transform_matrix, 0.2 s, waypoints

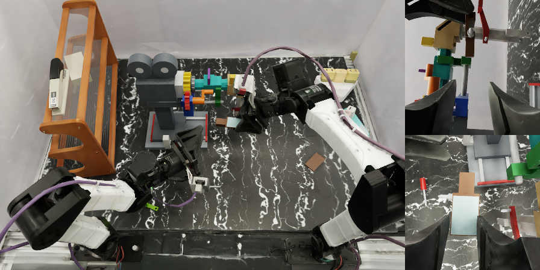R 304 -71 209, 13 83 -54, 99 -13 3, 34. L 272 36 189, 53 -84 5, -3 -8 -100, 39. Camera -172 -4 921, 52 4 -85, 2 -100 -4
right matrix: 0.043 0.990 0.131 0.304 0.536 -0.134 0.833 -0.071 0.843 0.035 -0.537 0.209; gripper: 0.034
left matrix: -0.845 -0.029 0.534 0.272 -0.531 -0.077 -0.844 0.036 0.065 -0.997 0.050 0.189; gripper: 0.039

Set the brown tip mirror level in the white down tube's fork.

right matrix: 0.042 0.990 0.136 0.305 0.540 -0.138 0.830 -0.072 0.841 0.038 -0.540 0.208; gripper: 0.000
left matrix: -0.878 0.031 0.478 0.263 -0.479 -0.046 -0.877 0.033 -0.005 -0.998 0.055 0.184
